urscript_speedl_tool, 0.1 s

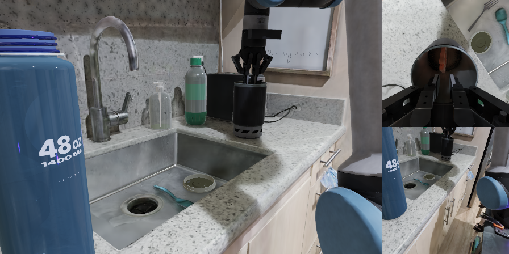R 190 73 859, -2 100 9, -98 0 -22, 17. Camera 410, 0 26 97, 100 0 0

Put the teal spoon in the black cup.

speedl(in_tool([0.019, 0.170, -0.048, -0.05, 0.09, -0.17]), a=5)
rq_move(205)
